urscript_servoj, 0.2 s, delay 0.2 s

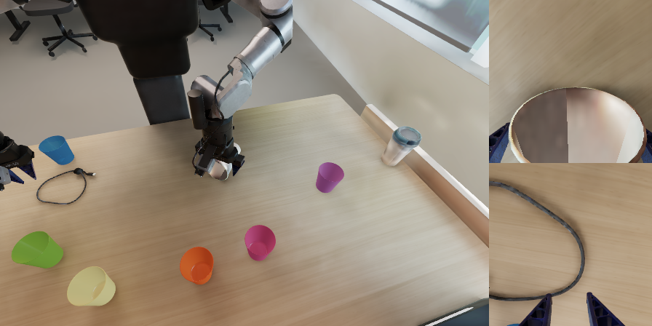R joints -21 -76 25 -97 -74 80 -84, 294 -433 77, 0 0 -100, 24 -97 0, 30. L joints -77 47 -89 -91 76 62 63, 371 133 31, 6 -5 -100, -64 -77 0, 98. Camera 852 62 645, -61 20 -77, 28 96 2
servoj([-0.3660, -1.3186, 0.4311, -1.6971, -1.2864, 1.3999, -1.4658]) # right
rq_move(182) # right
servoj([-1.3355, 0.8210, -1.5472, -1.5874, 1.3247, 1.0768, 1.0939]) # left
rq_move(14) # left

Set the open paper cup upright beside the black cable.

rq_move(186) # right
servoj([-1.3223, 0.7911, -1.5585, -1.5566, 1.3117, 1.0578, 1.1353]) # left
rq_move(26) # left
